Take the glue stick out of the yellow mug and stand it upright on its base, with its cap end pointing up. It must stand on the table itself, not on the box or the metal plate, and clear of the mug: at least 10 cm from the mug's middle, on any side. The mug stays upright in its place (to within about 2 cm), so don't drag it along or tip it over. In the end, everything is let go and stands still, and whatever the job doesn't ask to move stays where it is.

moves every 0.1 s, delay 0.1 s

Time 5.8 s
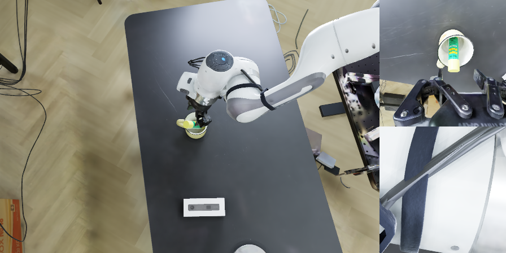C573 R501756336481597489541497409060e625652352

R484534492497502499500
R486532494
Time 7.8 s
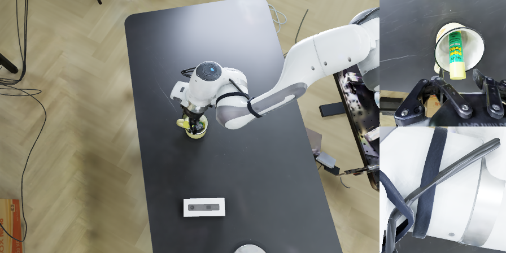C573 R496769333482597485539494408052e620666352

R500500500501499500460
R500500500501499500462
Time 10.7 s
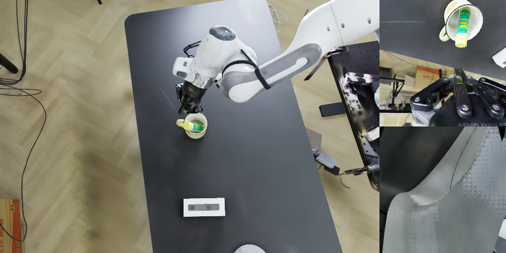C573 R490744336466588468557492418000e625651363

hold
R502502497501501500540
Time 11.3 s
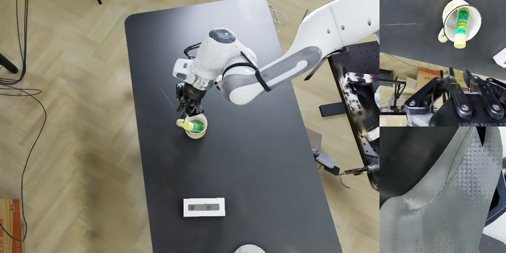C573 R491746335467590471552492415029e625651360

R515522490509518492531
R517524490509519492523
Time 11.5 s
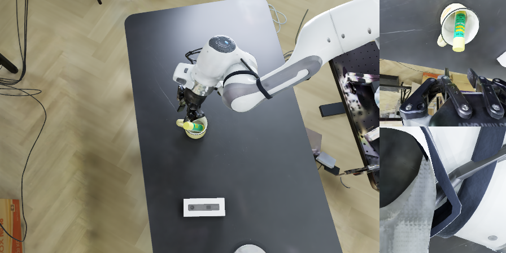C573 R492749334468592476546493412042e625652357

R518525492509519492514
R515526496508517493505
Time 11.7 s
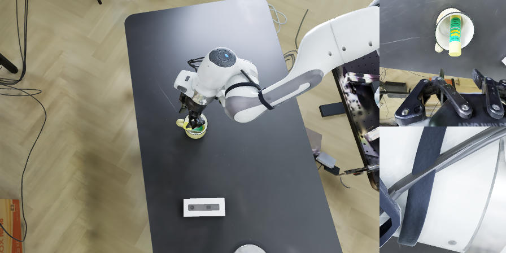C573 R494752331470594483538496407058e625652353

R511527499507514494500
R504528502505510496500
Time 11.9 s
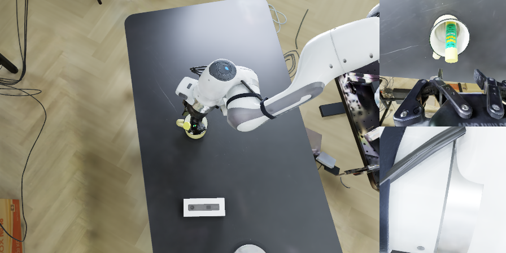C573 R496756330473596490529498404060e625653348

R498530503503506498500
R493528503501503499500
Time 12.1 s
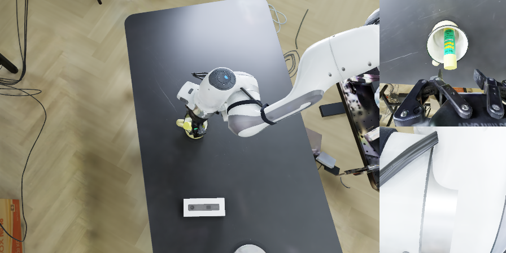C573 R498761329475597494524500403060e624656346

R491527503
R490521503
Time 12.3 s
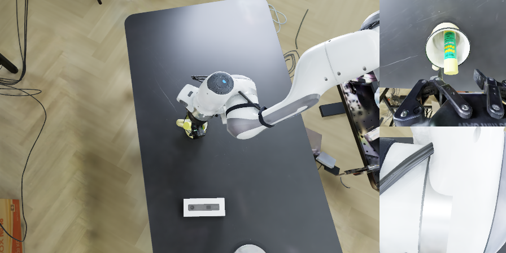C573 R497765329475597494523500403060e623658345

R491515502
R493508502
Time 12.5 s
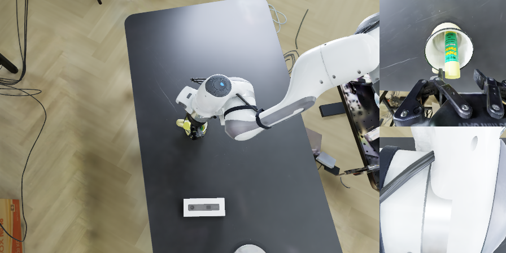C573 R497768329476597495523501403060e622661345

R494503502
R496500502
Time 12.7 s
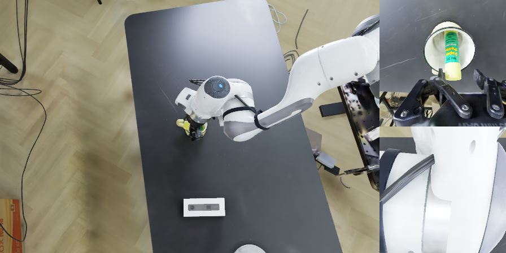C573 R496770329475597495523501403060e622663345

R497499503
R498499503
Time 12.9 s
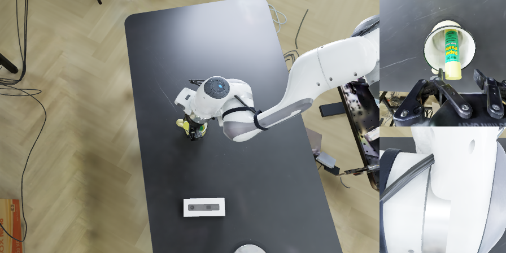C573 R495770329475597495523501403060e622664345

R498500503
R499500503
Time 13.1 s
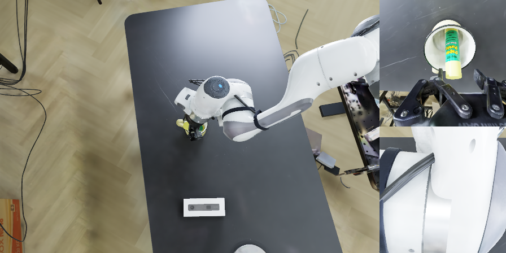C573 R495769329475597495523501403060e621664345

R499501502
hold
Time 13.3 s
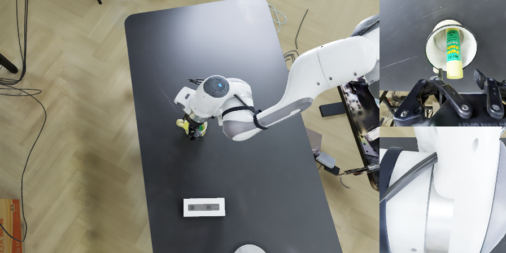C573 R495769330475597495523501403060e621664346

hold
hold
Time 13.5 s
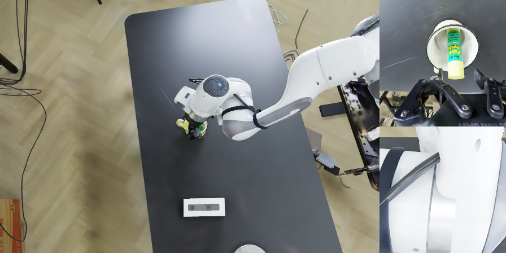C573 R495770330475597495523501403060e621664346

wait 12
R502500502
R503500505
R504501508
R504501507
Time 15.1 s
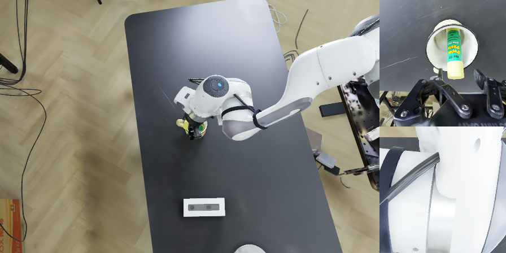C573 R495770331475597495522501403060e621664346

R505501505
R505501503500500500460
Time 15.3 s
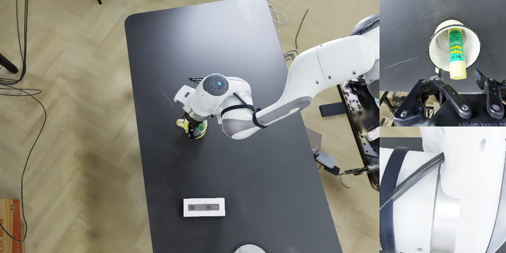C573 R495770332475597495522501402060e621664346

R505501501500499500460
R505500501500499500460
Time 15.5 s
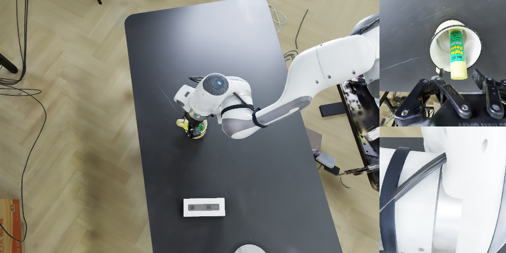C573 R495770332475597495522501402052e621664346

R505500501500499500460
R504500501500499500462
